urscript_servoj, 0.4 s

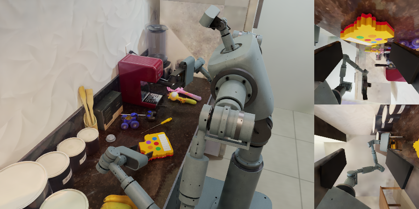R joints 123 -88 -82 -122 88 84 35, 307 -71 332, 24 97 0, 1 0 -100, 70. L joints -118 -61 102 -116 -87 86 -112, 351 235 95, -12 -86 -49, 99 -13 -1, 81. Camera -27 995 948, 31 -77 -56, -93 -37 0
servoj([2.1382, -1.5338, -1.4345, -2.1236, 1.5344, 1.4702, 0.6169]) # right
rq_move(51) # right
servoj([-2.0593, -1.0702, 1.7818, -2.0235, -1.5137, 1.4929, -1.9614]) # left
rq_move(21) # left

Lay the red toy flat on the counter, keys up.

halt
